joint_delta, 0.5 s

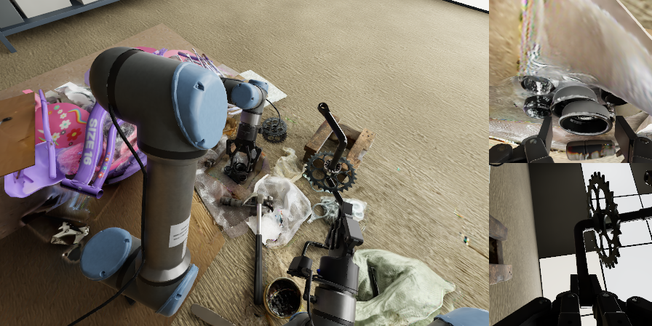R joints -23 -119 -146 94 52 -92, 445 -28 295, 88 46 13, -7 -15 99, 13. L joints -68 -122 -94 -93 88 -3, 470 345 39, -57 -27 -77, 43 -90 0, 60. Camera 135 -7 779, 40 39 -83, 71 -71 1

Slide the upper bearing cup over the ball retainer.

R500500500500500500488 L500499499502500500447
